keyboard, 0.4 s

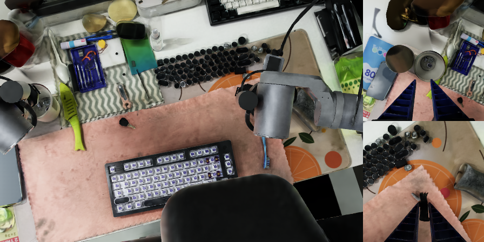R 195 1036 224, 8 95 30, 96 0 -27, 19. L -365 926 191, -24 93 29, 76 0 65, 29. Camera 1113, 0 99 16, 100 0 0

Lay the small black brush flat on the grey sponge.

R> d57 f10 w2 e8 x19
